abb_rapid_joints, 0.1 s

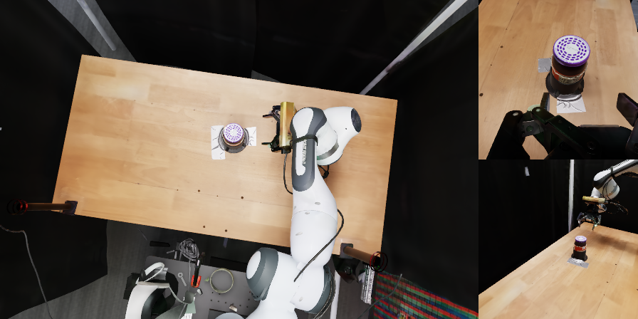R joints -27 48 20 -76 29 105 56, 687 12 156, -10 71 -70, 99 15 1, 88. Camera 423 47 1582, 11 2 -99, 18 -98 0
MoveAbsJ [-27.3,48.2,20.4,-76.5,29.5,105.1,55.9], vmax, fine, tool0;
g_MoveTo 87.8;

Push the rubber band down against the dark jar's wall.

MoveAbsJ [-27.5,47.4,20.4,-77.8,29.4,104.7,56.0], vmax, fine, tool0;
g_MoveTo 87.7;
